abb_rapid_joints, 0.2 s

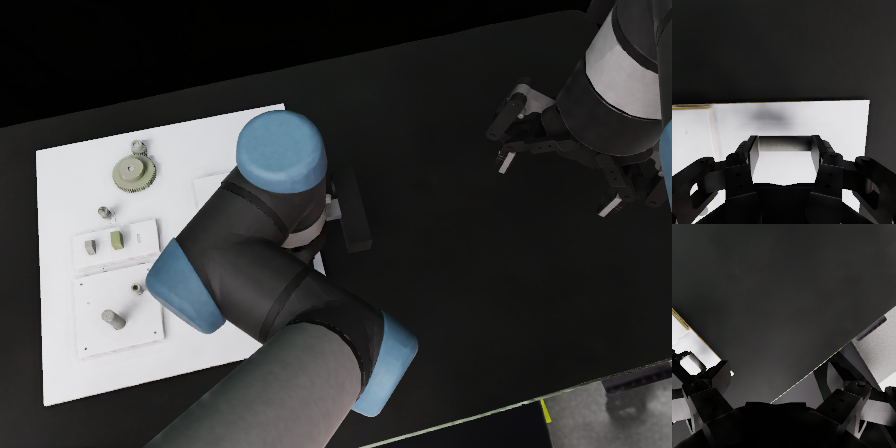R joints -205 -117 116 -90 -89 17, 334 -251 306, 1 1 -100, -67 -74 -2, 85. L joints -229 -77 122 -135 -90 44, 410 -18 52, 0 1 -100, -100 5 0, 46. Camera 149 4 760, 40 -11 -91, -26 -96 0
T_ROB_R: MoveAbsJ [-204.7,-116.6,115.7,-89.7,-89.0,17.4], vmax, fine, tool0;
T_ROB_R: g_MoveTo 85.0;
T_ROB_L: MoveAbsJ [-229.1,-76.5,122.1,-135.1,-90.1,43.8], vmax, fine, tool0;
T_ROB_L: g_MoveTo 46.1;

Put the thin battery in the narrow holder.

T_ROB_L: MoveAbsJ [-226.1,-81.6,123.1,-131.4,-90.2,46.6], vmax, fine, tool0;
T_ROB_L: g_MoveTo 6.1;
